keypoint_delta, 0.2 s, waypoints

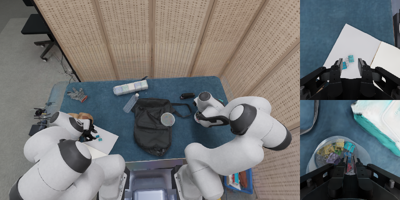R 424 1125 524, 28 96 6, 86 -28 42, 12. L -382 1046 341, 34 94 2, 5 0 -100, 34. Camera 1160, 0 86 51, 100 0 0

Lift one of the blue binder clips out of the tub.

R500504501496502499504499503 L500500500
